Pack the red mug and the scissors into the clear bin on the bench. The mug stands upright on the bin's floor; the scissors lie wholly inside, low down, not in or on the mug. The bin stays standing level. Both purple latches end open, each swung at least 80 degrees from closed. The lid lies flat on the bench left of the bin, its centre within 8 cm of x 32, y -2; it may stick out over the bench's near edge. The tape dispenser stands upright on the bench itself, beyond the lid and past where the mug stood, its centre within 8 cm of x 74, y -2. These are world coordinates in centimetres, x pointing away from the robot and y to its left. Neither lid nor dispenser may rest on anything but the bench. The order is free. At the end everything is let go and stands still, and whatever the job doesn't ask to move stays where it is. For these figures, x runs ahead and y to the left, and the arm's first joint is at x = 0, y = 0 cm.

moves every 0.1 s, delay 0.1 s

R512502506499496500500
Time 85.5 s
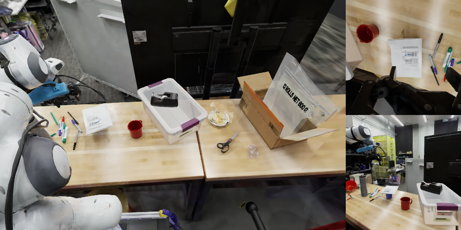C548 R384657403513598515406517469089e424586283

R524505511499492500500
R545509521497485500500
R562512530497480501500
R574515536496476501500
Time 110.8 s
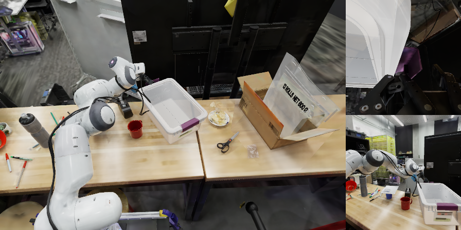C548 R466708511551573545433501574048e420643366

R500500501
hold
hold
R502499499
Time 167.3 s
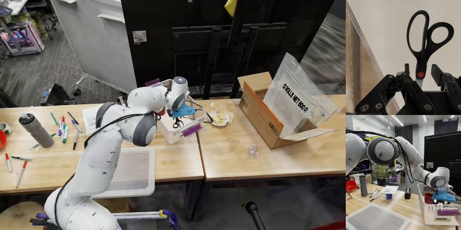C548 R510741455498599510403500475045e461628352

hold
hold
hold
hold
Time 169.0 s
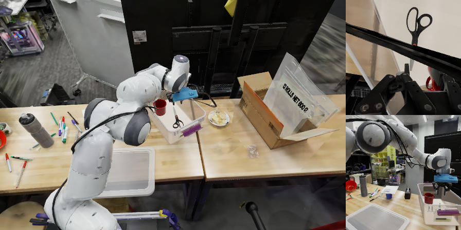C548 R509705457498599513404501473045e457615344

R500436494496502501500
R501451495496503501500
R502471496496503501500
R502486496497503500500
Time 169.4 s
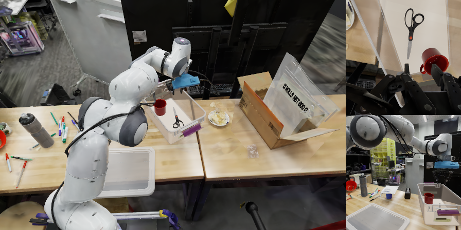C548 R509686457497599513404501472045e456612341

R502495496497503500500
R502498496497503500500
R502498496497503500500
R502498496497503500500
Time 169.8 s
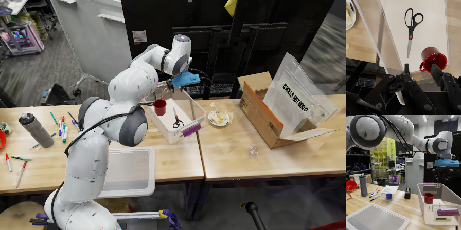C548 R509684457497599513404500473045e456611341

R503498496497503500500
R503498498498502500500
R504499500
R504501501
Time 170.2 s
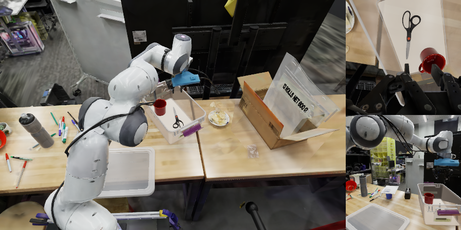C548 R508683455496599511403499475045e456612341

R503502501
R501502501
hold
hold
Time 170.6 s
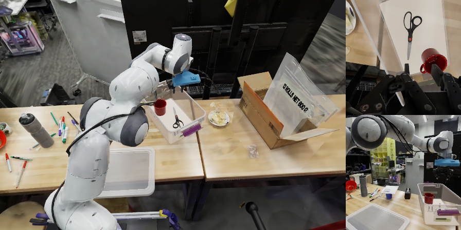C548 R509683456497599510403499475045e456613342

hold
hold
hold
hold
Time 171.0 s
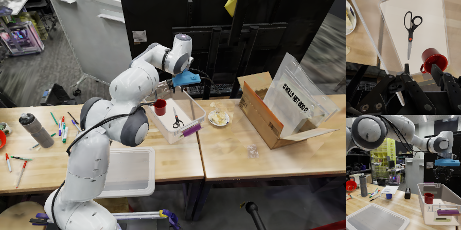C548 R510683456497599510403499475045e457613342

hold
hold
hold
hold
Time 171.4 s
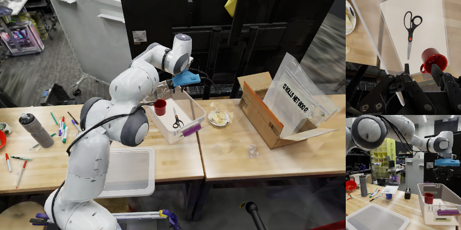C548 R509683456497599510403499475045e457613342

hold
hold
hold
hold
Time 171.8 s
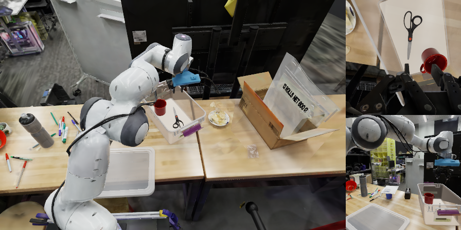C548 R509683456497599510403499475045e457613342

done
